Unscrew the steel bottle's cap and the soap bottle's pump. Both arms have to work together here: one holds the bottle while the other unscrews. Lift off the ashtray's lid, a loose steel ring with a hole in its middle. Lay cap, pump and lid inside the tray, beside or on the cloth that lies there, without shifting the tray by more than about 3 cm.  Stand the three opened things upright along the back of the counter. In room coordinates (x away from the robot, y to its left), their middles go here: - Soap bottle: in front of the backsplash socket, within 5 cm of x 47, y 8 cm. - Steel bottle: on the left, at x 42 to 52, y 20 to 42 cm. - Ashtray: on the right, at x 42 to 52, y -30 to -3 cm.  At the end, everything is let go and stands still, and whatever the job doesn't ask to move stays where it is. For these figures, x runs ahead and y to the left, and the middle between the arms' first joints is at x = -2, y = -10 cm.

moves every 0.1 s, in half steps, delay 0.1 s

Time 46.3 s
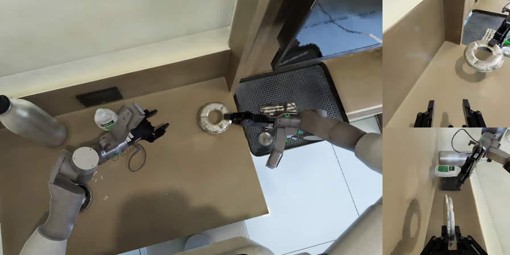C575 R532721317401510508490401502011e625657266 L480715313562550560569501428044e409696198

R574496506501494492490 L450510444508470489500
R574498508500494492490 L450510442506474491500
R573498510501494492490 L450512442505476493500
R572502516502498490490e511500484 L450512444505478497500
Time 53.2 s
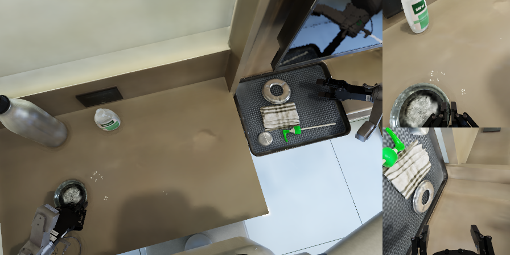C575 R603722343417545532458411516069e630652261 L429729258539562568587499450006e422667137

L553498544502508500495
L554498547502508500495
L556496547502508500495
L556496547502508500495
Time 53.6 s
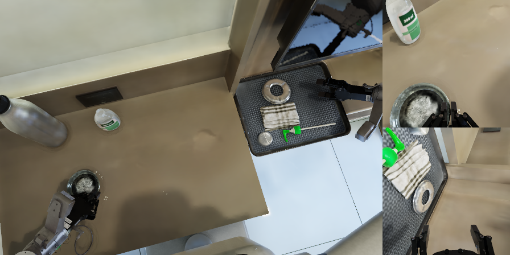C575 R603722343417545532458411516069e630652261 L438729266542562566585499447006e416670142

L556496549502508500495
L556496549502508500495
L556496549502508500495
L556496549502508500495
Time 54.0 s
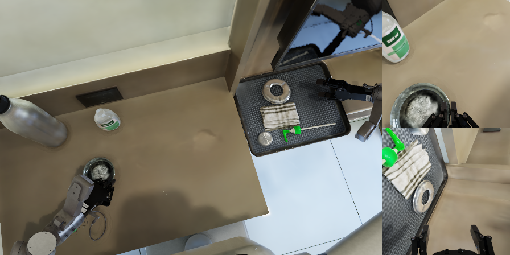C575 R603722343417545532458411516069e630652261 L449729275545562564582500443006e410677152

L554496549502508500495
L552498548502508500495
L551498552502508500495
L549498554502506500495
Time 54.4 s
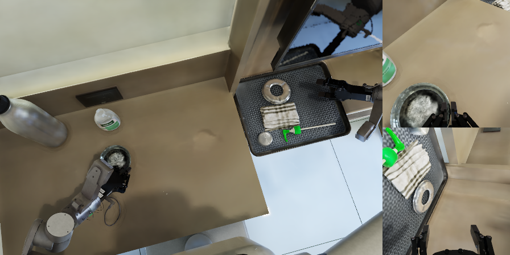C575 R603722343417545532458411516069e630652261 L461729285548562561579500438006e408686166

L549498556502504500495e515556570
L549500554502504500495
L550498556502506500495
L547500556
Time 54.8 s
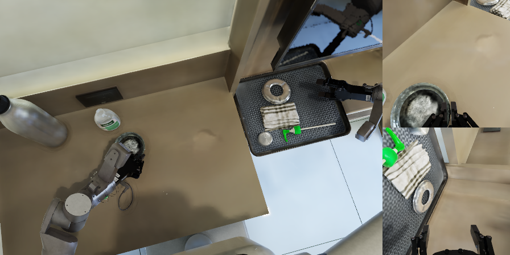C575 R603722343417545532458411516069e630652261 L470729294550562560577500436006e410695178

L546500557500504500495
L546502557
L542502559502504500495
L544502557
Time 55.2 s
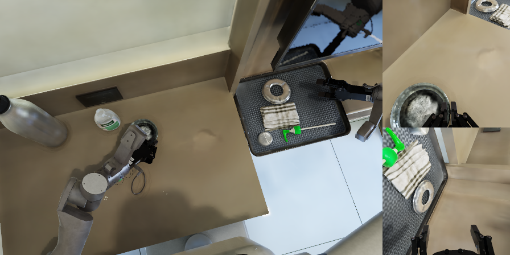C575 R603722343417545532458411516069e630652261 L480730306552562559575500434006e415702193

L542504559502504500495
L544504557
L535510551
L531516542500502502495
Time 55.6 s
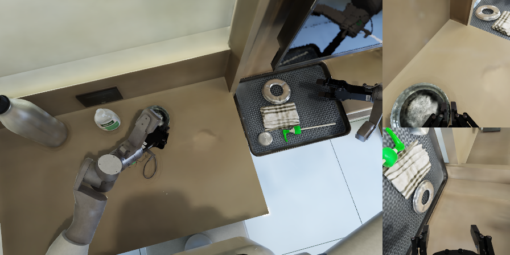C575 R603722343417545532458411516069e630652261 L487731316553562558574500433006e420704203

L515522527
L507522516
L501526506
L501524504
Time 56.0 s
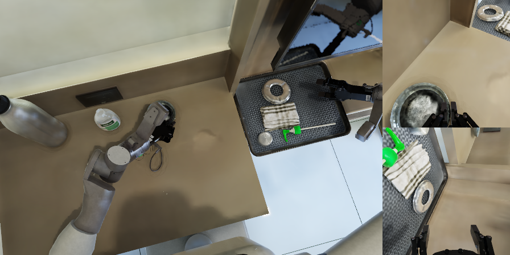C575 R603722343417545532458411516069e630652261 L490735319553562558574500432006e422705207

L500516502
L498508500
L498504500500500500520
L498504500500500500520
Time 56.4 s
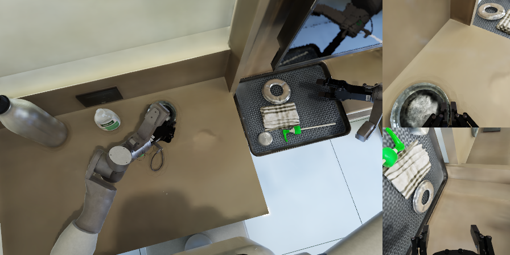C575 R603722343417545532458411516069e630652261 L490736319553562558574500432015e423705207

L498504502500500500515
L498504502
hold
hold
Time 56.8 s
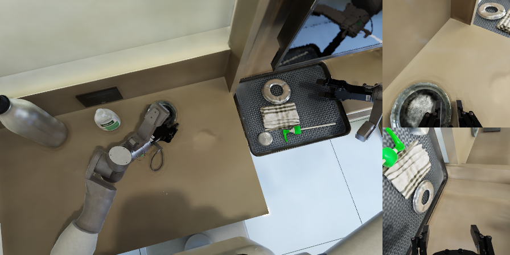C575 R603722343417545532458411516069e630652261 L490737319553562558574500432024e422705207

hold
L498472500
L498444498
L485412485502500500519
L471402470502500500519
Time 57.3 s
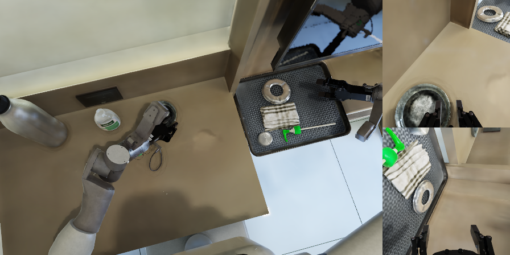C575 R603722343417545532458411516069e630652261 L489728317553563557574499432031e420704207

L465412469504500501525
L471428472504500501516
L483462483502500500509
L495486495
